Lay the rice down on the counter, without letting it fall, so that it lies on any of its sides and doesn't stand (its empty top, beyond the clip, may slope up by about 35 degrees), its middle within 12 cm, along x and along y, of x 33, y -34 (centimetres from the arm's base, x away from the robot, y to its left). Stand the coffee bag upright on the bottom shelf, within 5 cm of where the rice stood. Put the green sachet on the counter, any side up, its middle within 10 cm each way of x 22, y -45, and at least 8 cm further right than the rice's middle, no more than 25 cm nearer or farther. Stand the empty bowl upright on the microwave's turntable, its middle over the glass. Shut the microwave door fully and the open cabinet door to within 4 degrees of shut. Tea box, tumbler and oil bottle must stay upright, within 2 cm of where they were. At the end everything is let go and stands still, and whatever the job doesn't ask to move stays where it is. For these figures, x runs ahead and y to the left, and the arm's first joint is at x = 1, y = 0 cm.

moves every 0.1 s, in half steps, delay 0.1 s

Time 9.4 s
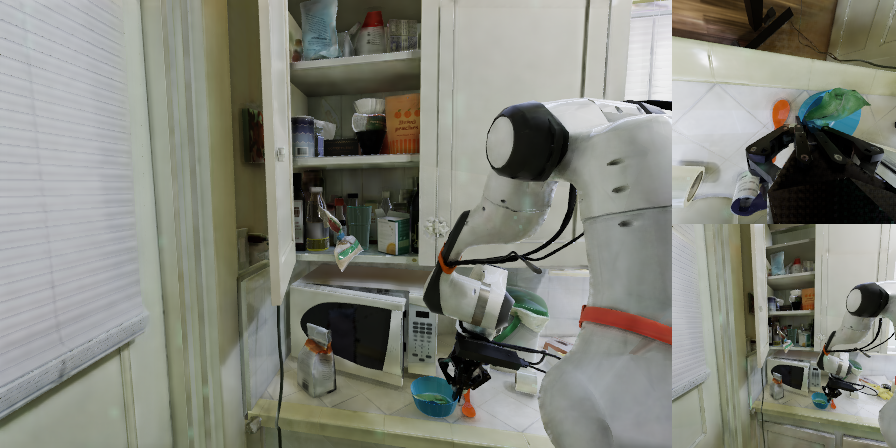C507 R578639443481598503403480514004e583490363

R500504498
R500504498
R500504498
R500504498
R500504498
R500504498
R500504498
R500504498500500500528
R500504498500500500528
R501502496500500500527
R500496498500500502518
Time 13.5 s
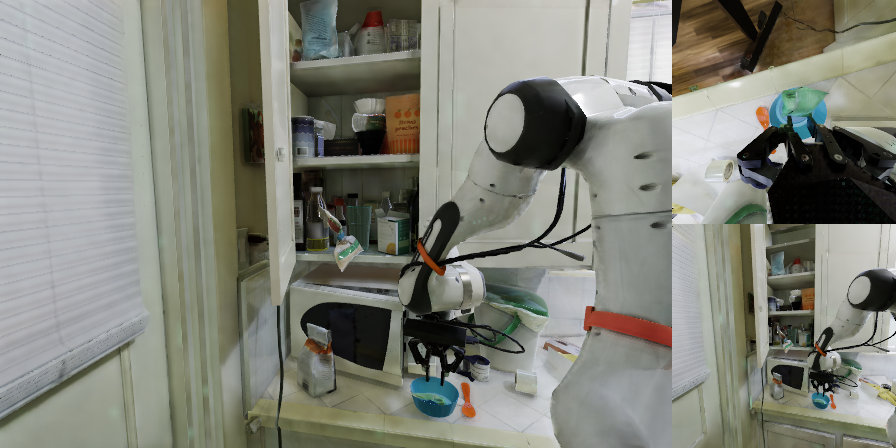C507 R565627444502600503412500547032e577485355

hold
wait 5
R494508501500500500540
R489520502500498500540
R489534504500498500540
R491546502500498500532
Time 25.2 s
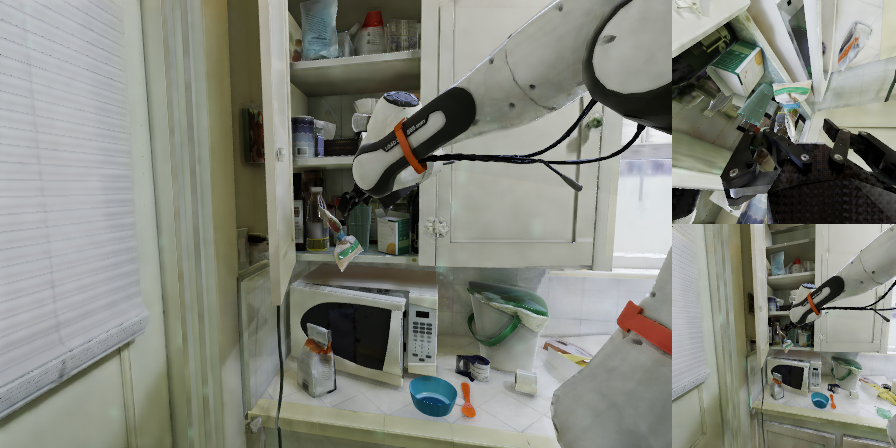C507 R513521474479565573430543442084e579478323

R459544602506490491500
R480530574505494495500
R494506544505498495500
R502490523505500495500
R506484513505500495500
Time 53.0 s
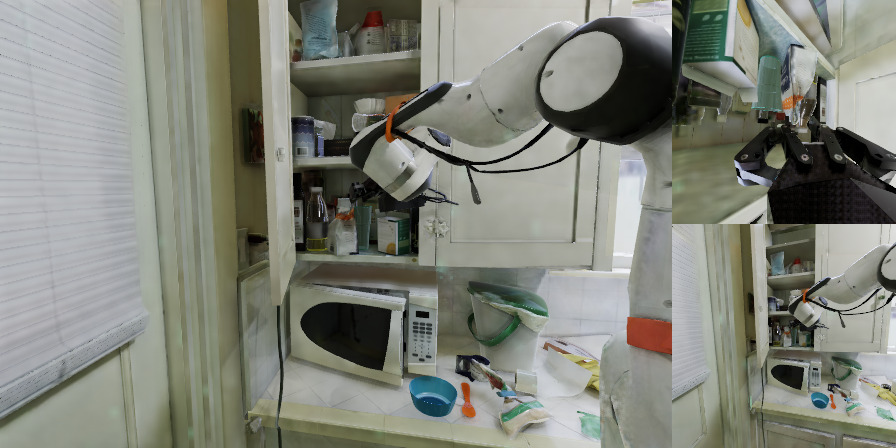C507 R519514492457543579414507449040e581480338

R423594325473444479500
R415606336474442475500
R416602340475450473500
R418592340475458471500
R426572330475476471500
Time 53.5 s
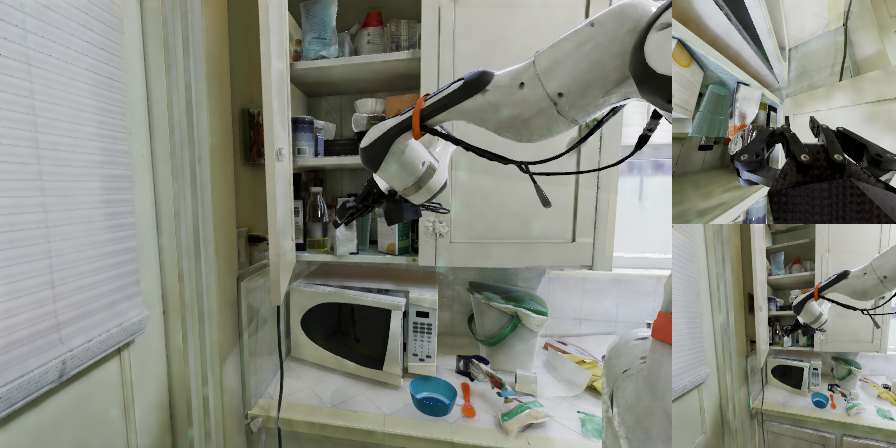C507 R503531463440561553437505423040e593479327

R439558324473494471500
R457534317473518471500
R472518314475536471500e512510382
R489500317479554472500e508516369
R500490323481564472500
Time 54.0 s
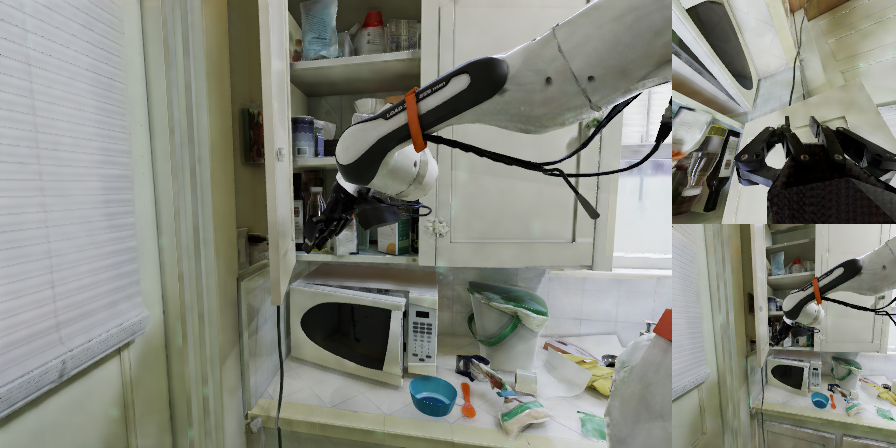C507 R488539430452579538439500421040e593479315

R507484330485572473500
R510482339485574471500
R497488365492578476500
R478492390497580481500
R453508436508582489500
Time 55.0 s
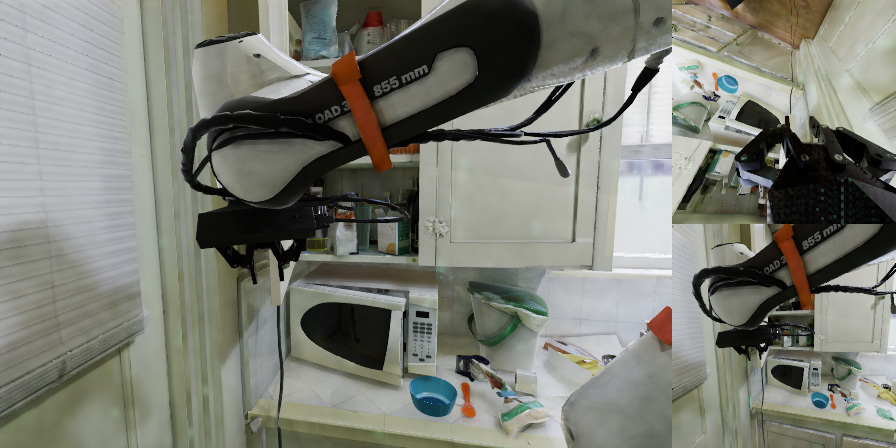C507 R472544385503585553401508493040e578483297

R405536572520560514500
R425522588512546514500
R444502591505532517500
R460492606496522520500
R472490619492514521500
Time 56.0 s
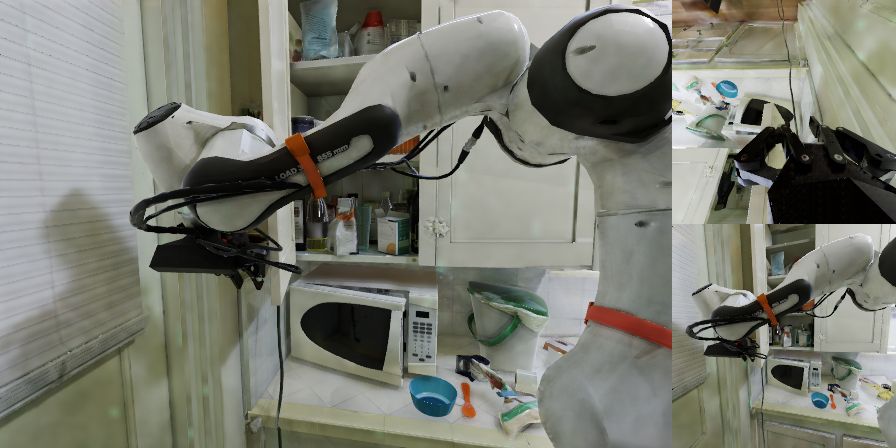C507 R460553408518580557403503526040e564483341

R493482507507504505500
R496484511505504505500
R500490510504504503500
R501496506
hold
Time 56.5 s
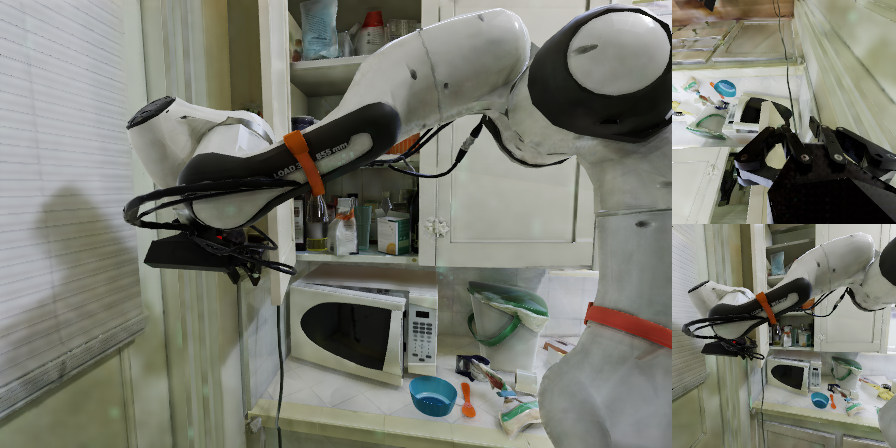C507 R458550408517579559404500528040e563483341

hold
R498504500
R498504498
hold
hold
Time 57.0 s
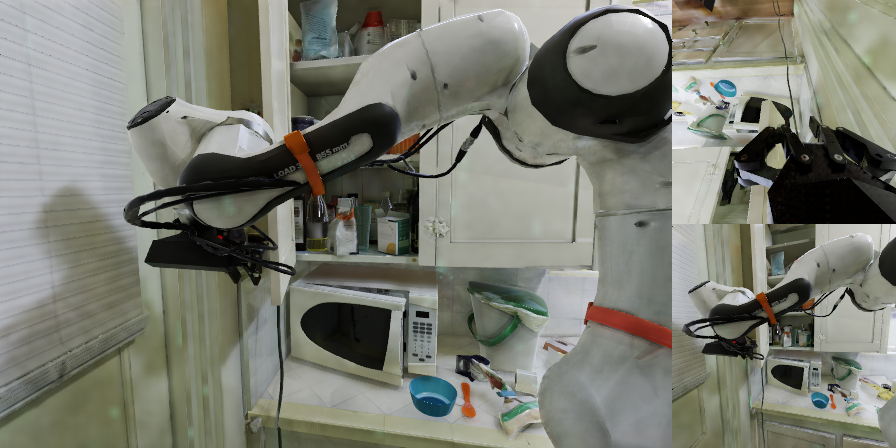C507 R459550409517579559404500528040e563483341

hold
hold
hold
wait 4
R528500501500498500460
R547502499500496498460
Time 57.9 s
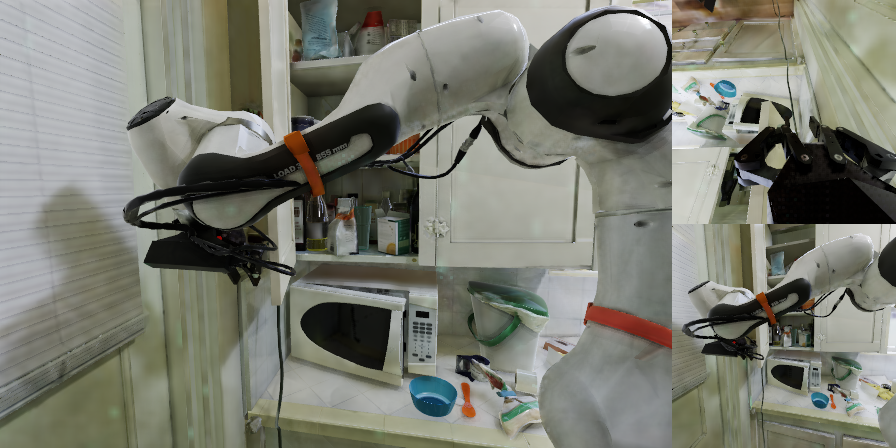C507 R458551408517579559404500528039e563483340

R558500507502496498463
R585498516511498494472
R603498517518498493481
R629496520515494497491
R646492523514492499500
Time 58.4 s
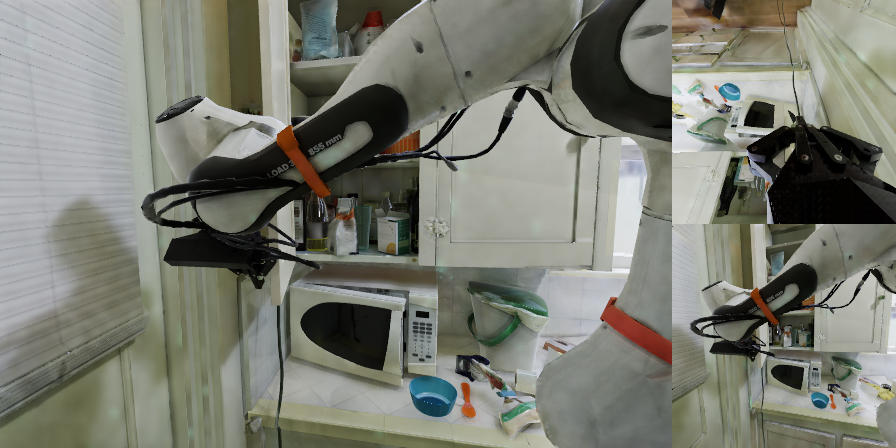C507 R466552408516582555403501525000e564481319

R673488534512490500500
R690488542512488502500
R695490557509484504500
R697490567509482504500
R689492580509482506500
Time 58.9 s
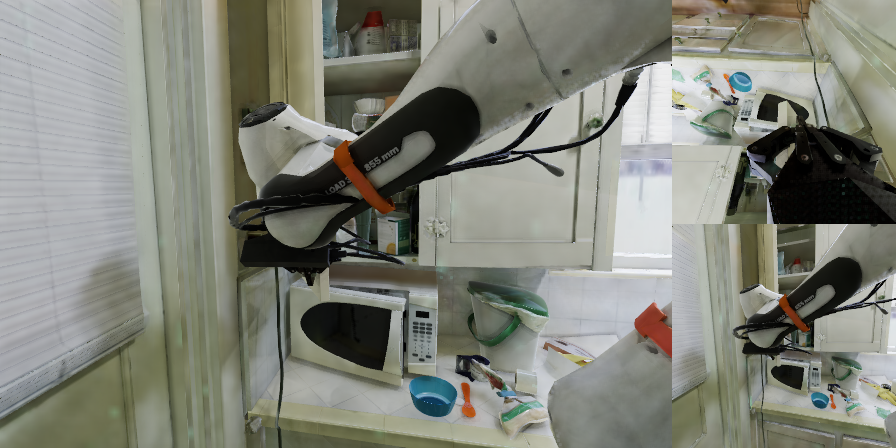C507 R493552413514581557402503520000e574482298

R679494588507480505500
R663496598507480507500
R652496600505478507500
R641498606505478505500
R634498612506478503500
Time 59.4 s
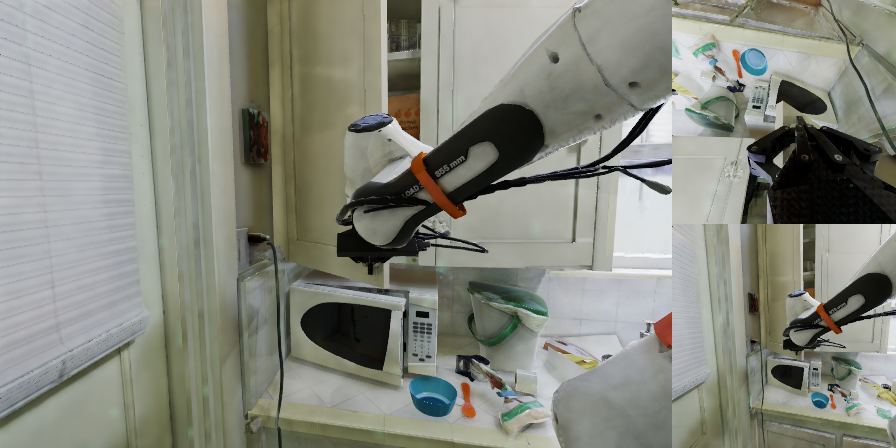C507 R524551431507580559401502510000e583483293

R621500624506480503500
R613502637504480503500
R598500642504482501500
R583496646504482501500
R560492635506484503500
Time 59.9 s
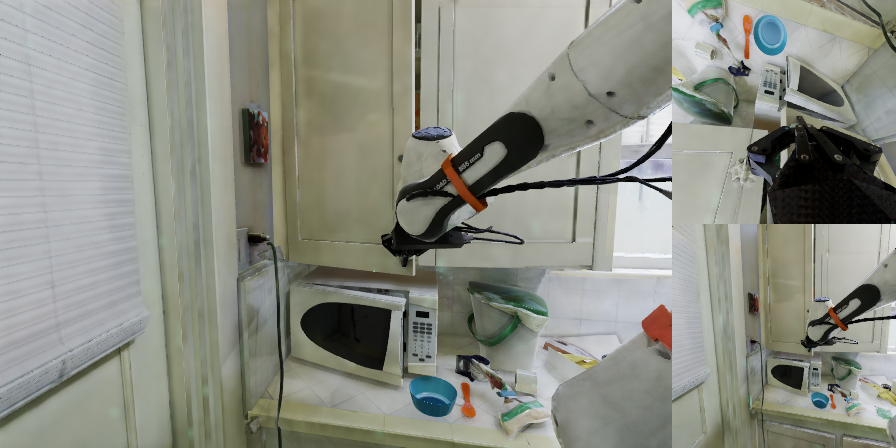C507 R547552452501580560400501499000e586480305

R544490622505486505500
R530488603505488505500
R522486590505490505500
R519484581505492505500
R519482575505492505500
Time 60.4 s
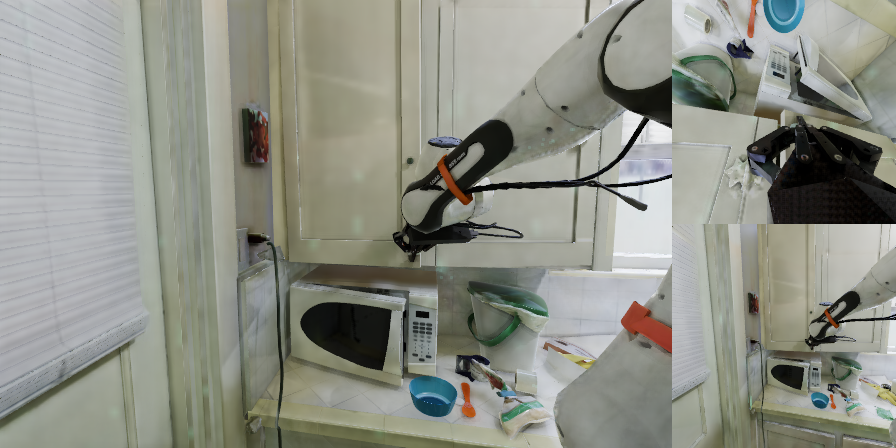C507 R555553470497581559400502492000e586478321

R516482558507494503500
R513482541507496503500
R509482526507498503500
R507480516507498505500
R510478512507500505500
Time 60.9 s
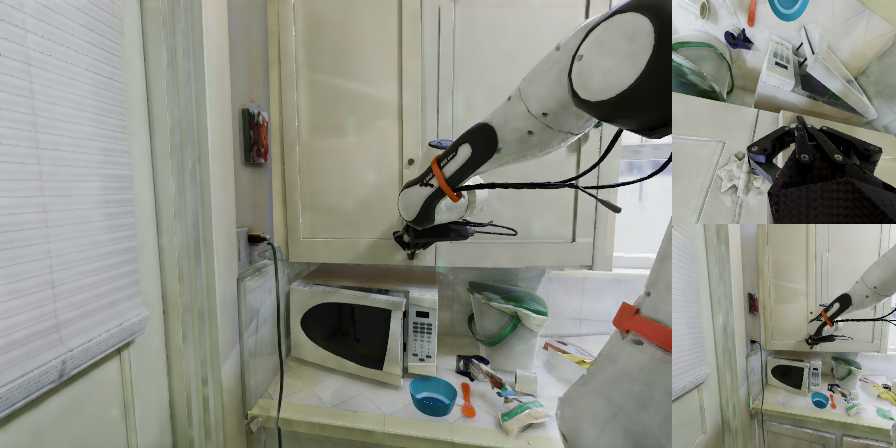C507 R556554476496581558401502490000e585478327

R510480512507500505500
R511482508507500503500
R507488505
R504494501
R501498496
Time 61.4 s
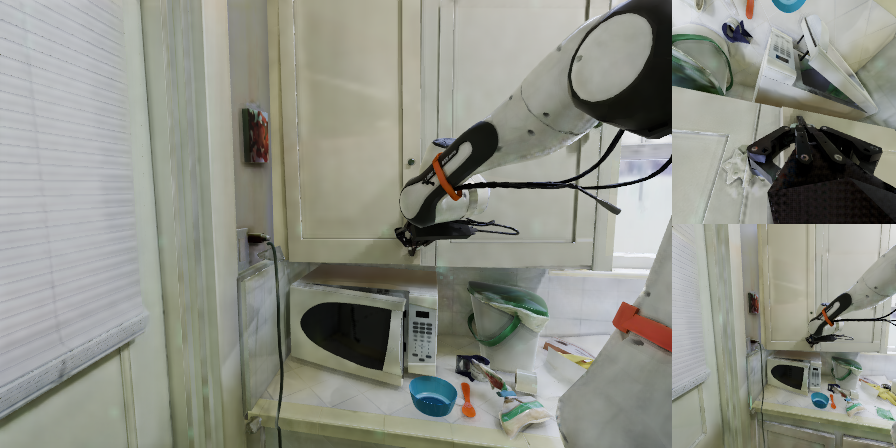C507 R557551478494579561401500490000e585478328

R499500494
R499500494
R499500494
R499500494
R499502494
R499502494
R499504494
R501504494
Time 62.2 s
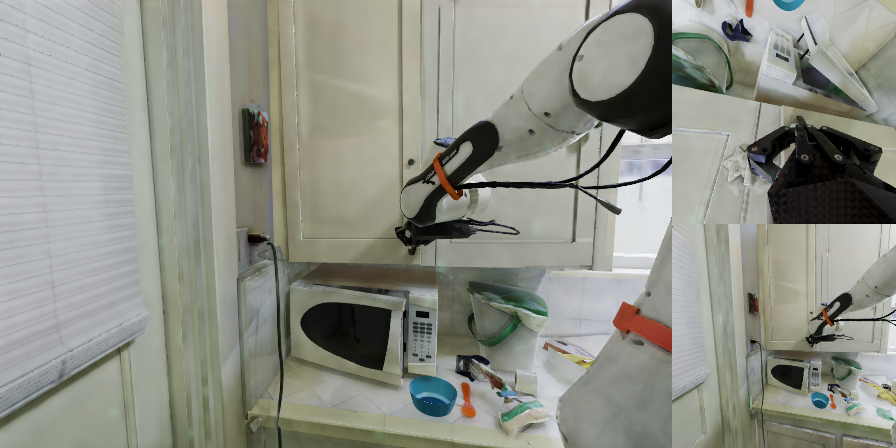C507 R557551478494579562401500490000e585478327

R501502496
hold
hold
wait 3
R486526467496506501500
R470550431492510500500
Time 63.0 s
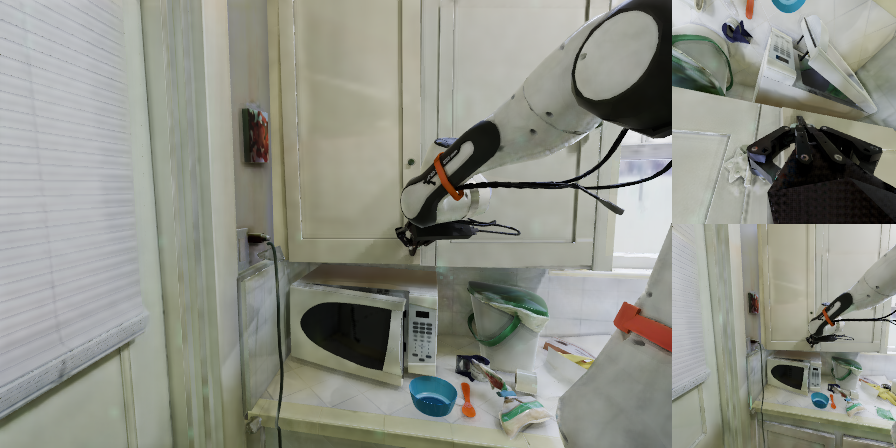C507 R557551477494579561401500490000e585478327

R458578451482526501500
R457592488474538499500
R467596526470544498500
R473598558468546498500
R487590569476536498500
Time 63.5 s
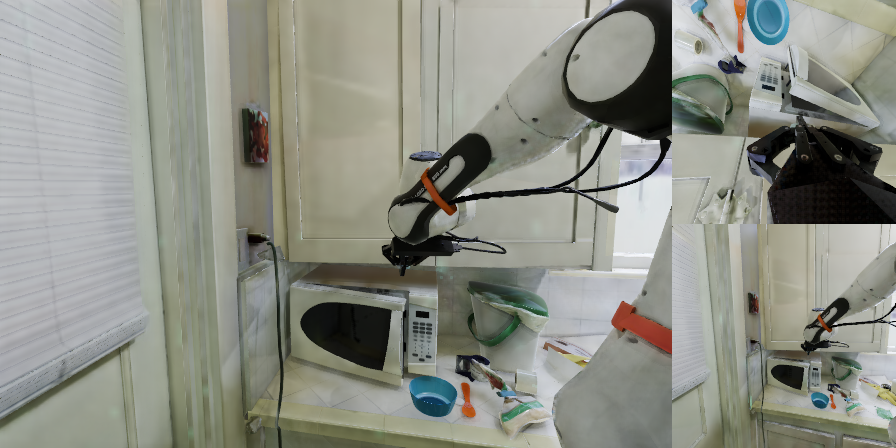C507 R548565470500586551400498504000e582479329

R499582569484526497500
R509572559493516497500
R516564546494512497500
R515554539498508498500
R511550537500506498500
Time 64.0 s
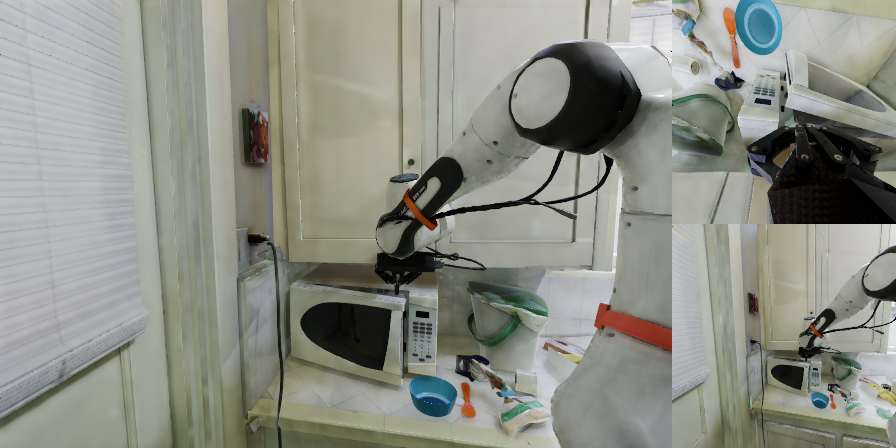C507 R547580476506590543401499515000e578481343

R502544523502506498500
R496540509502508498500
R485528485502508498500
R476516463502508498500
R463508434500510498500
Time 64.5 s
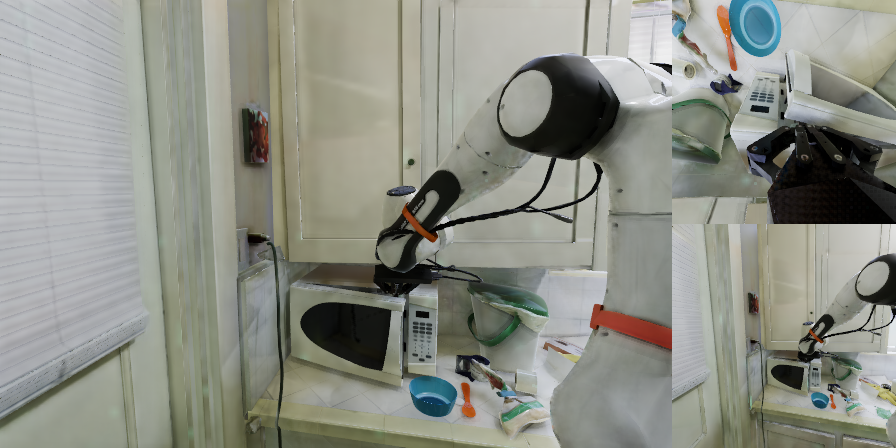C507 R545587476507590543401500516000e577482347

R453502412500510500500
R436498386500510500500
R425496368500510498500
R412496361501512496500
R404496362501512496500
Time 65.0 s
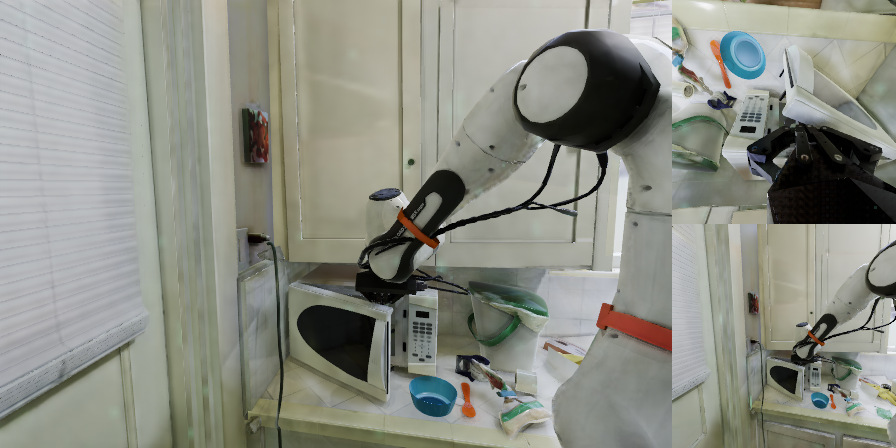C507 R532588461506590543402498518000e576481339

R397496375501514496500
R393496388501514494500
R383494407501514494500
R374494424501514496500
R364492444501514496500
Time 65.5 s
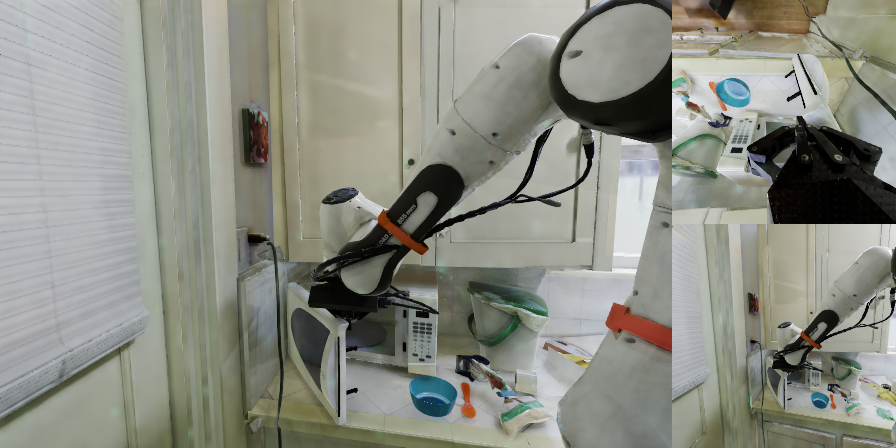C507 R508588437508590542402499522000e574479330

R353494460501514496500
R390498488501512496500
R431504510500510498500
R471506525500508498500
R493504529500508498500
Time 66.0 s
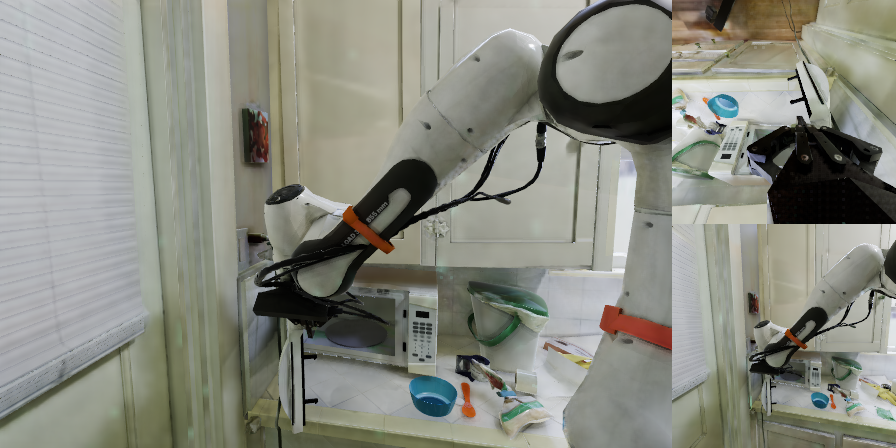C507 R488587427510590542403499524000e569480333

R499500526501508496500
R500496524503508496500
R498496522502506498500
R497500516
R499502508
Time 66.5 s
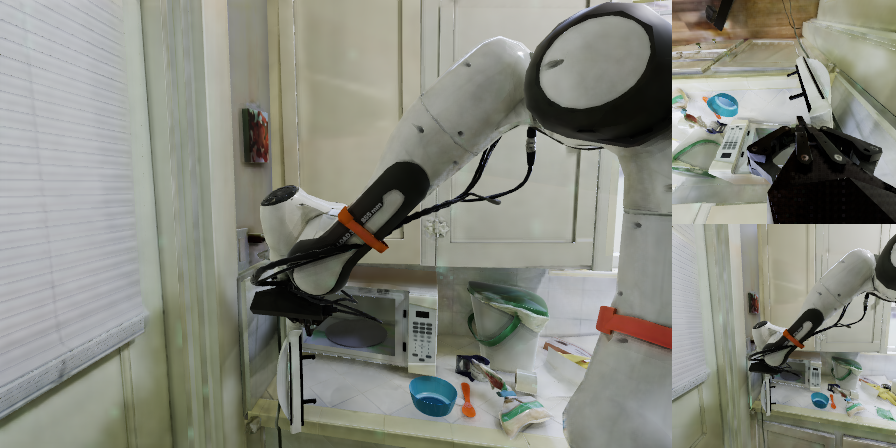C507 R488587429512590542404500527000e568481336

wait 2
R503498496
R503498496
R503498496
R503498496
R503498496
R503498496
R503498496
R503498496
R552498495503500496532
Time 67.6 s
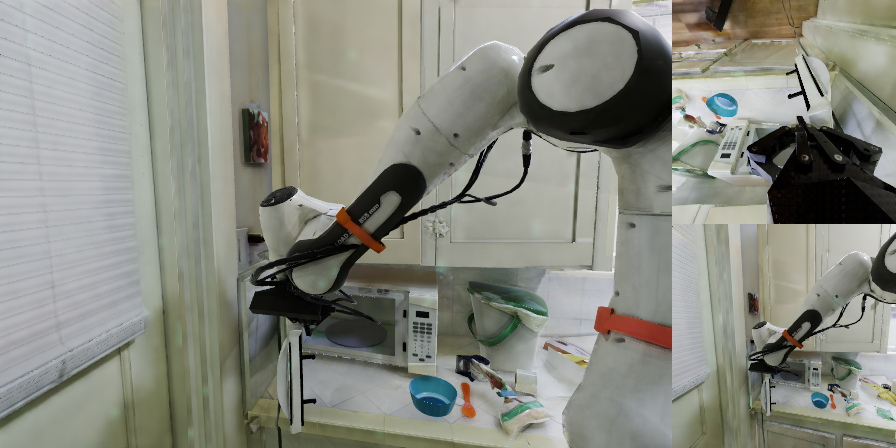C507 R487588431512590542404500528000e568481337

R603498495508502491532
R647518509517504485529
R667538521524502480520
R670558528528502479512
R664574527526504478500
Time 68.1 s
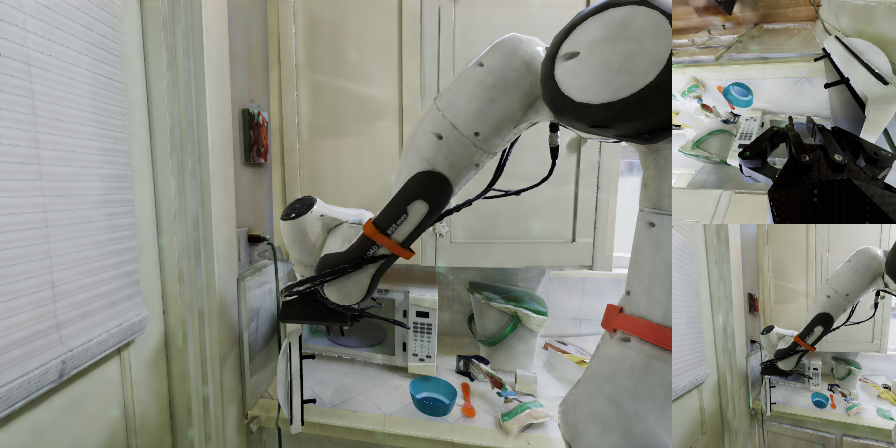C507 R507590434522584549405507530031e571480332

R658578527526504478500
R651578530526504480500
R638582532524504482500
R630590534521504484500
R606604540517504487500
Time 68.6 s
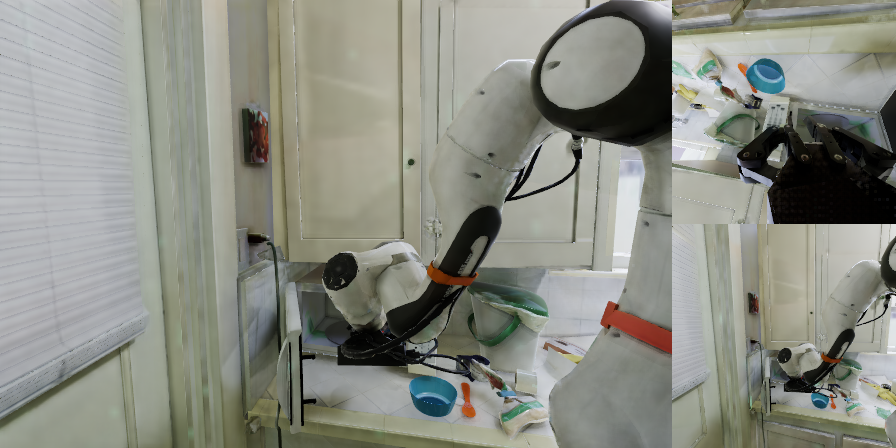C507 R538602441537568564408517536032e572480335

R585614546512504488500
R549626552505502495500
R522636557
R499606547
R491574535e483540582
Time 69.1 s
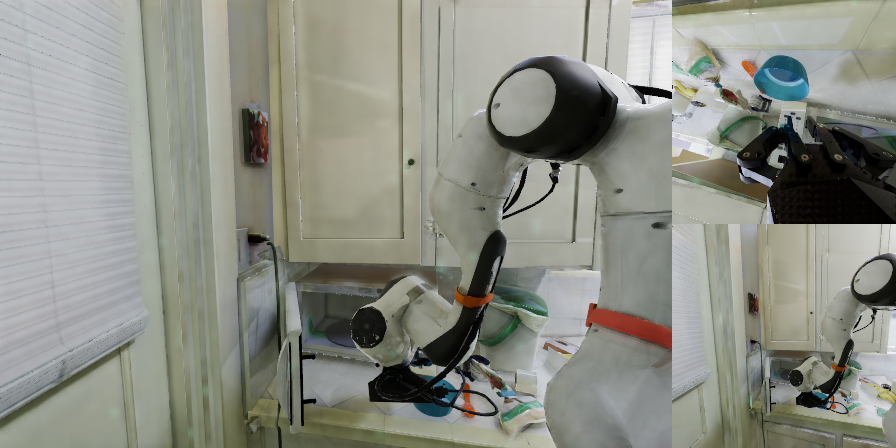C507 R553619448542559569410520538032e572485351

R490544522e485526546
R489520514
R486510508
R489510504
R492512500
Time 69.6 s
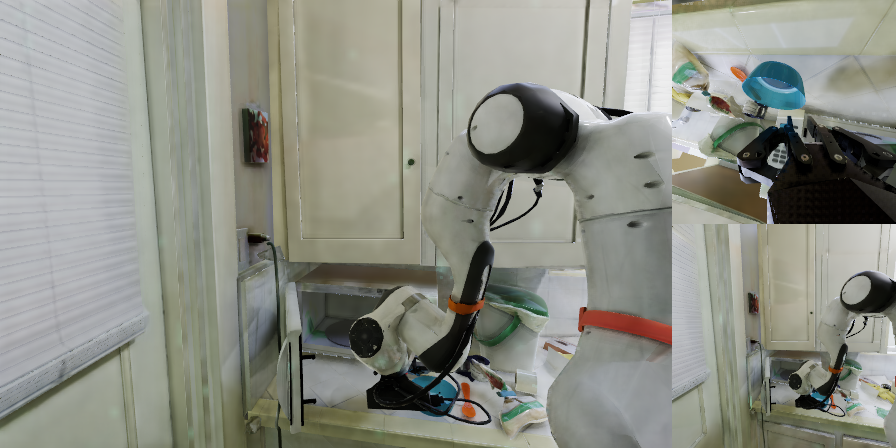C507 R552625451542560568410520538032e570489359

R496514501
R498512500
R498508500
hold
hold
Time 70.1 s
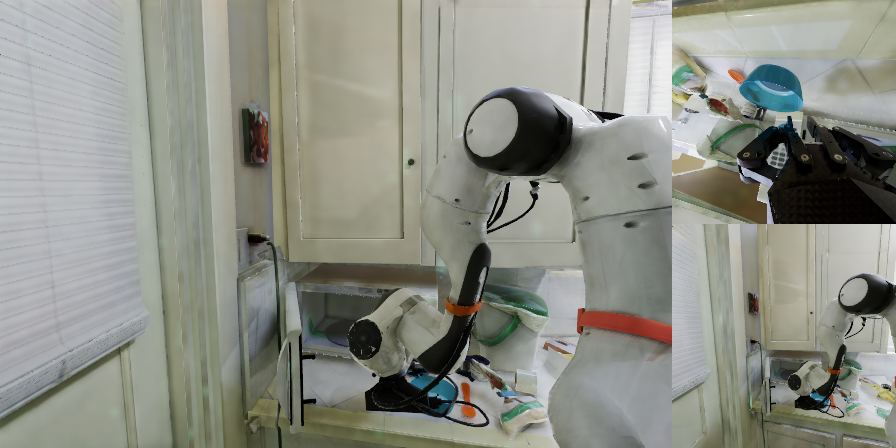C507 R551627452542560568410520538032e570489360

hold
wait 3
R505514505
R508532512
R511550516
R513562519
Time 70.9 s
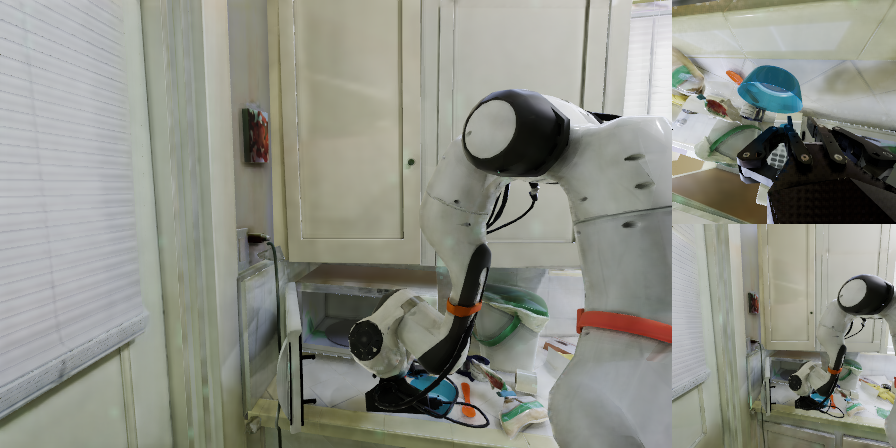C507 R552628452541561568410520538032e570490362

R513562519
R513554519
R509536516
R506518511
R504506509
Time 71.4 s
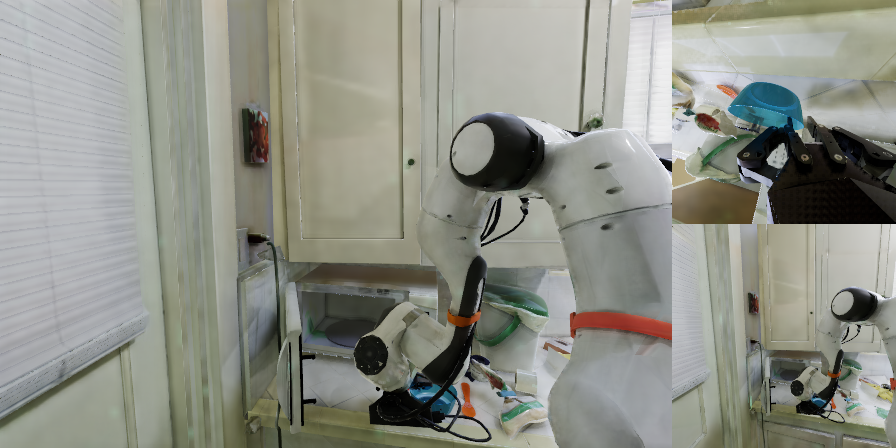C507 R553637454541562567409519537032e569495369

R503498507505502497500
R505496505505502497500
R505498505505502497500
hold
hold
